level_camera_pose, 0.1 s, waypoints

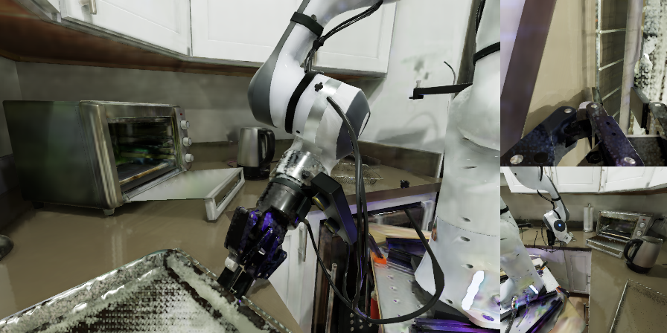R -22 235 287, -53 64 -56, -45 -77 -45, 33. Camera 264, 0 23 97, 100 -1 0
R495559322447564444455423455033

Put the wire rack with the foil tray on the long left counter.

R495559323447566447453425453032
